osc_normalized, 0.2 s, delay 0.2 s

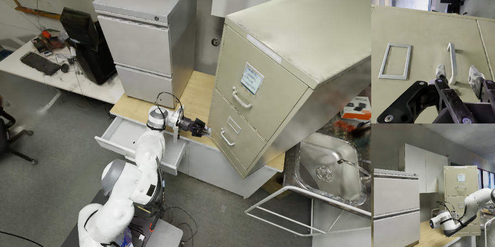R 642 -240 236, 6 -100 -7, -8 6 -99, 39. Camera 109 -350 1113, 51 24 -83, 42 -91 0

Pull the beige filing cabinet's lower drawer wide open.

[0.009, -0.148, -0.031, 0.000, 0.000, 0.000, 0.09]
